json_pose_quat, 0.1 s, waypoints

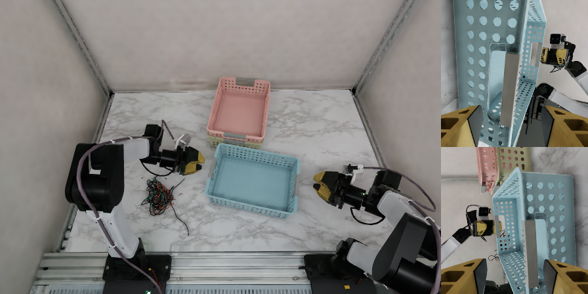R 231 -254 113, 55 79 -29, -14 -25 -96, 46. L 311 119 94, -3 -95 -30, 2 -30 95, 46. Camera -94 39 834, 54 1 -84, 0 -100 -2
{"right": {"position": [0.231, -0.254, 0.113], "rotation": [0.567, -0.769, 0.228, -0.188], "gripper": 0.046}, "left": {"position": [0.311, 0.119, 0.094], "rotation": [0.591, 0.806, -0.001, -0.021], "gripper": 0.046}}

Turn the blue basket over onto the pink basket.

{"right": {"position": [0.229, -0.249, 0.114], "rotation": [0.583, -0.760, 0.216, -0.190]}, "left": {"position": [0.319, 0.125, 0.115], "rotation": [0.612, 0.791, -0.011, 0.005]}}
